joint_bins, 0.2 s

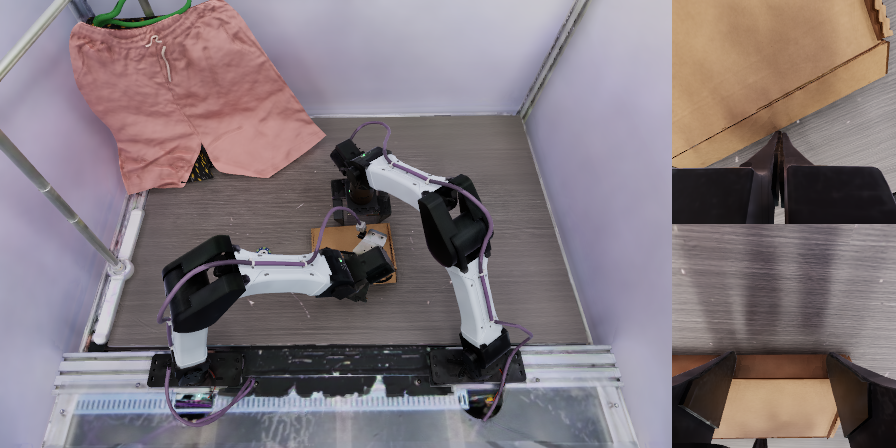R joints 33 125 97 -49 7 28, 367 -67 28, 24 1 -97, 7 -100 1, 84. L joints -68 109 67 -25 -21 -39, 183 -48 25, 47 -21 -86, -43 -90 -1, 0. Camera -170 -9 944, 50 0 -87, -1 -100 -1

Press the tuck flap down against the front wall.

128 128 128 128 128 128 240 128 128 128 128 128 128 0
